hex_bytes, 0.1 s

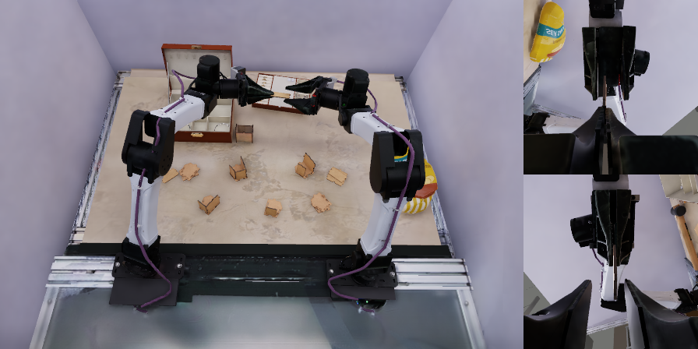R 95 727 648, -91 12 38, -6 90 -43, 34. L 35 736 657, 98 12 13, 5 -90 43, 2. Camera 960, 2 88 47, 100 -2 0

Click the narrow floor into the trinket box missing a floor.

8008008008008008009F4800800800800800800FFF
